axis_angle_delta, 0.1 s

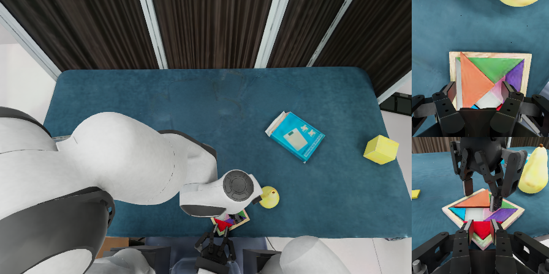R 133 -47 26, 87 -25 -42, -27 -96 1, 27. L 215 -68 26, 0 1 -100, -87 -49 0, 66. Camera 103 -9 866, 40 2 -91, 3 -100 -1

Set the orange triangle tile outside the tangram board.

right position: -1.0 0.0 -2.8; rotation: 0.23 0.97 -0.09 4.7; gripper: 2.7
left position: 0.1 -0.3 -0.1; rotation: -0.91 0.41 -0.08 0.4; gripper: 6.6
